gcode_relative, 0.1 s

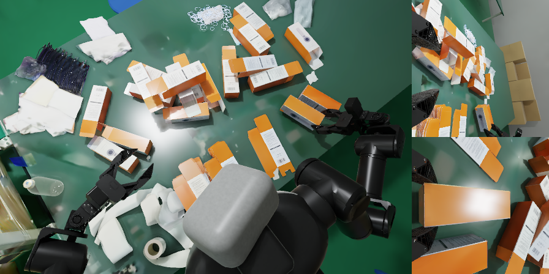R 154 -587 67, 61 21 -77, 32 -95 0, 60. L 381 90 315, 27 -91 -32, -95 -20 -24, 63. Camera 133 29 1091, 23 -17 -96, -59 -81 0

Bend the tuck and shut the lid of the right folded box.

T1 G91 G1 X1.2 Y-0.4 Z-4.2 A-0.1 B-0.2 C-0.1 S46.2
T2 G91 G1 X0.0 Y0.0 Z0.0 A0.0 B0.0 C0.0 S62.0
